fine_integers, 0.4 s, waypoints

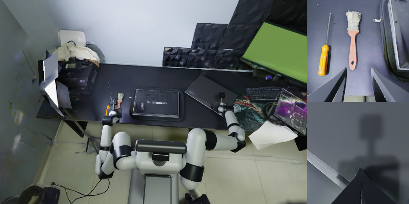R 525 -457 49, 61 -1 -79, 1 -100 2, 0. L 406 314 97, 70 0 -72, 1 -100 0, 40. Camera -170 23 1191, 52 2 -85, 6 -100 1
52505,-45660,4899,29636,211,10043,0,40629,31362,9689,-29113,-159,-11802,3995

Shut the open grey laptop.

52469,-45904,5790,29619,216,10062,4000,40633,31364,9683,-29123,-153,-11793,4050
